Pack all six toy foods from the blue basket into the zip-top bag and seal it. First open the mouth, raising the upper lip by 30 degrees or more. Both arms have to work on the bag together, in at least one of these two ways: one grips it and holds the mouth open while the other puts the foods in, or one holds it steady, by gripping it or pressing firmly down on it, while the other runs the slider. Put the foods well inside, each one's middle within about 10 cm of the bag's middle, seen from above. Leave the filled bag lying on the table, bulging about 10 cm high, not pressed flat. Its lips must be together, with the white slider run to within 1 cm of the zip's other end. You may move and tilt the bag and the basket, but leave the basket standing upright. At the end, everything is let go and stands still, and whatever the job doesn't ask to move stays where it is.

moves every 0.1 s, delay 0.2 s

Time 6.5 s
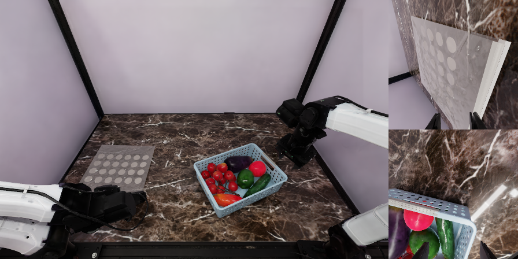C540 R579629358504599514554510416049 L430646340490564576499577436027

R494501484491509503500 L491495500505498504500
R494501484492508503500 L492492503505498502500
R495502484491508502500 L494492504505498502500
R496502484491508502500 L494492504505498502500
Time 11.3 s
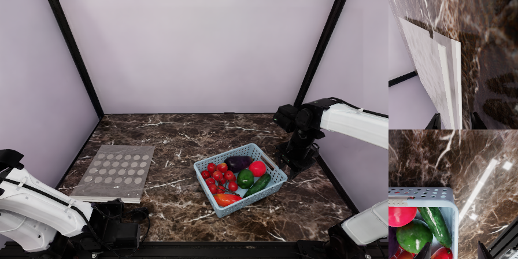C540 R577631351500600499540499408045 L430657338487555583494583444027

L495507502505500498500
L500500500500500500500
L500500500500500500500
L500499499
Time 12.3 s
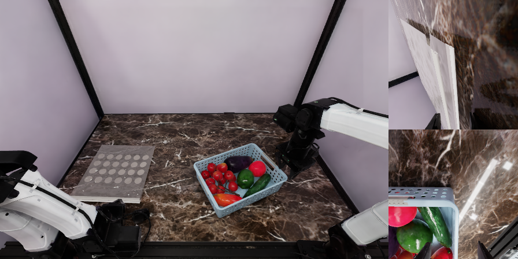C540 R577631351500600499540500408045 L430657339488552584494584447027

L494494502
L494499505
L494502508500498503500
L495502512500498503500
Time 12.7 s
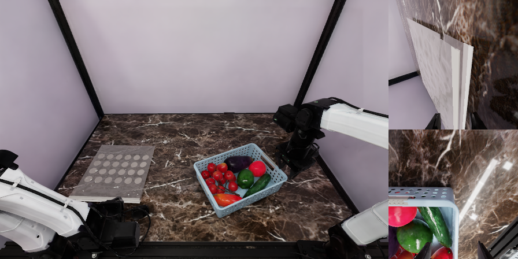C540 R577631351500600499540500408045 L430655339489553584498585447027

L497503513
L498503510
L499503509501500500500
L499502508
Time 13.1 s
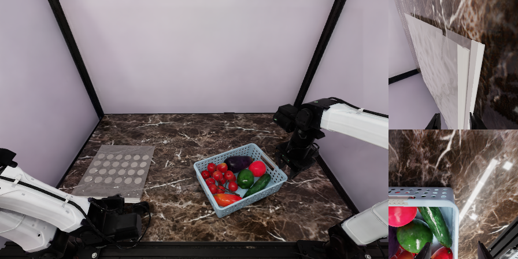C540 R577631351500600499540500408045 L429655343485553584497584446027

L499502508
L497504509500499500500
L498505509
L498505508
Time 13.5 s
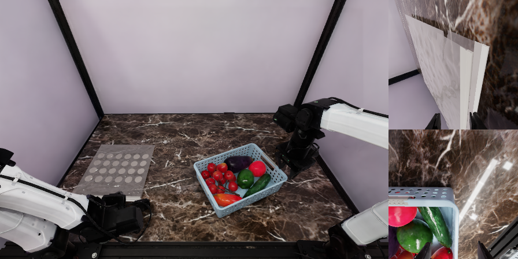C540 R577631351500600499540500408045 L430655346485552584497585447027

L498505505
L499505502
L498505500
L497505500
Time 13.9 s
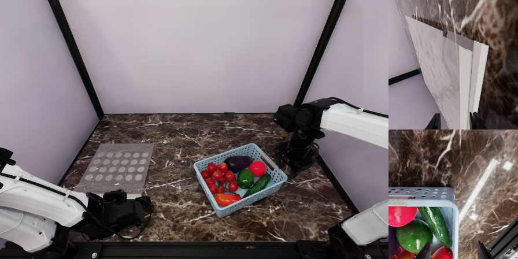C540 R577631351500600499540500408045 L430655347485552584497585447027

L497505499
L496505499
L497504499
L498503500
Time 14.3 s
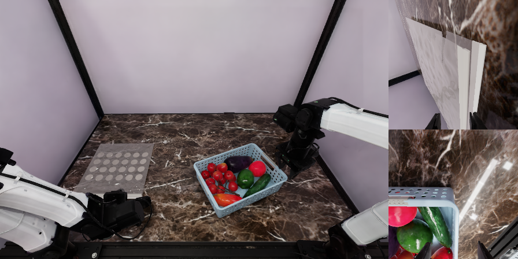C540 R577631351500600499540500408045 L430656347485552584497584447027

hold
hold
hold
hold
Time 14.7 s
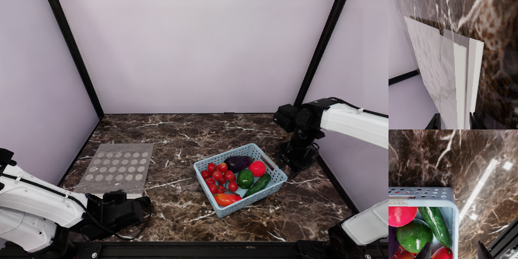C540 R577631351500600499540500408045 L429656347485553584498584447027

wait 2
L500497498500498500500
L501494495
L502494496
L504493498
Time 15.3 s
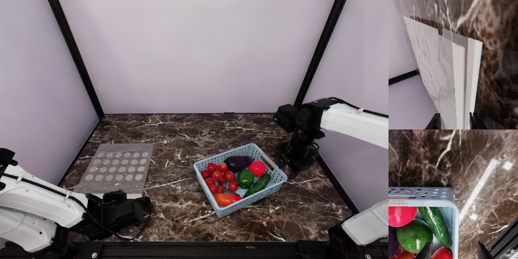C540 R577631351500600499540500408045 L428656347483553583497584446027

L505494499502498498500
L504494500
L506494500
L506493501502499498500
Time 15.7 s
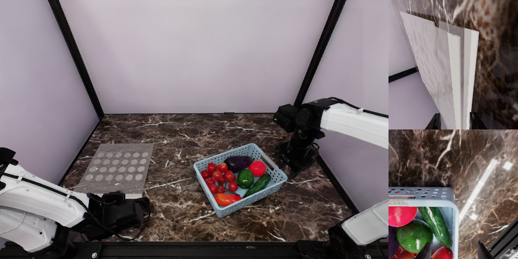C540 R577631351500600499540500408045 L428656346482554582497584445027

L506493501502500498500
L503495501
L500497501
L499498501
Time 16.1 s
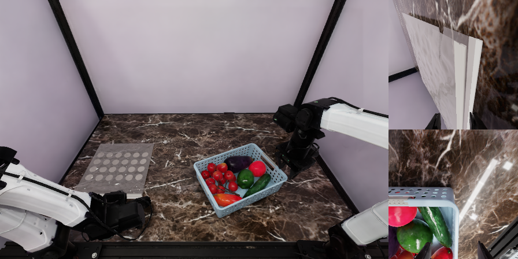C540 R577631351500600499540500408045 L429655346483554583499584445027

L500497501
L500498501
hold
hold
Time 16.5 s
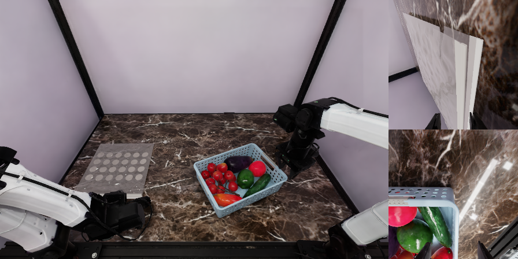C540 R577631351500600499540500408045 L429655346482553583498584446027

hold
hold
hold
hold
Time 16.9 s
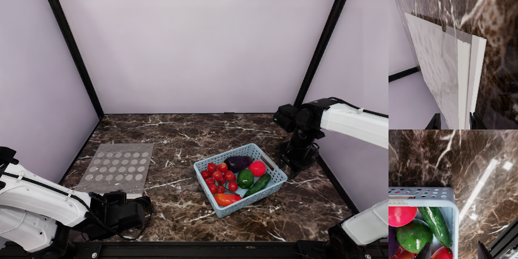C540 R577631351500600499540500408045 L429655346482552583499585447027

hold
L500501504
L500501508500499500500
L500501507
L498502508
L498503508
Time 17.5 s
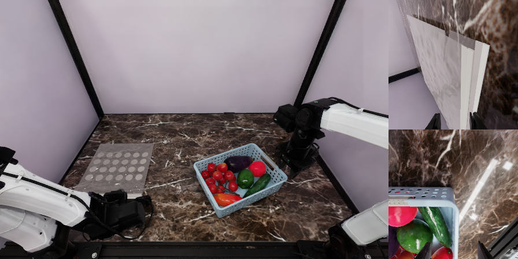C540 R577631351500600499540500408045 L430654348483552584500585447027

L497504508
L497505508498499501500
L497507507497499502500
L498508507497499501500
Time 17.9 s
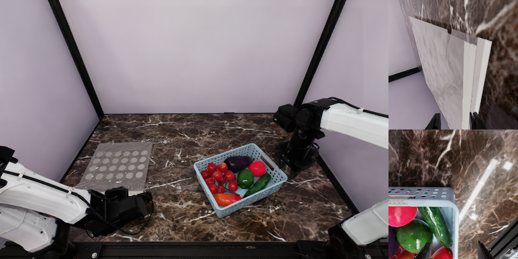C540 R577631351500600499540500408045 L430654350482551584501586448027

L498508504497500502500
L499508501496501501500
L499508499496501501500
L498508499496501501500
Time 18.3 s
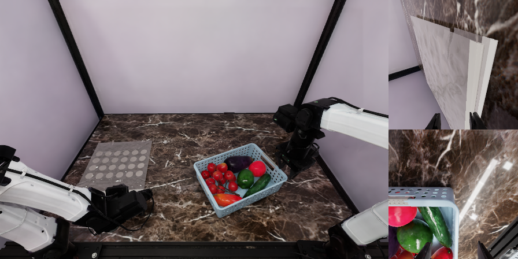C540 R577631351500600499540500408045 L430654352481551584501586449027

L498508498496501501500
L498508498496501501500
L498508498496501501500
L498507498497500501500
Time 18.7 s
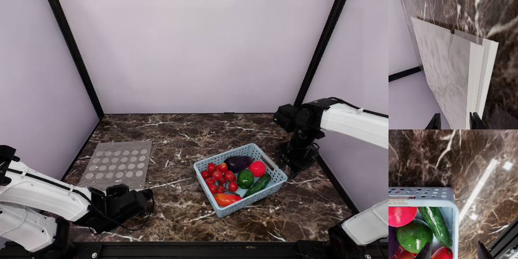C540 R577631351500600499540500408045 L430654352481551584501586448027

L499506498
L499504499
hold
hold
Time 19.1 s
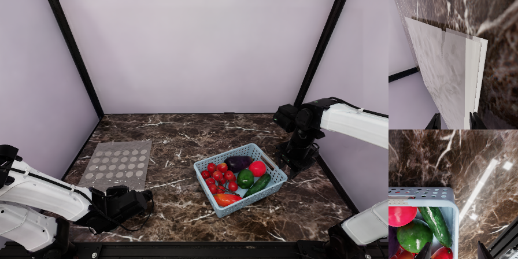C540 R577631351500600499540500408045 L430656352481553582499584446027

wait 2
L500500499
L501502497
L500502499
L500501501
L500500503
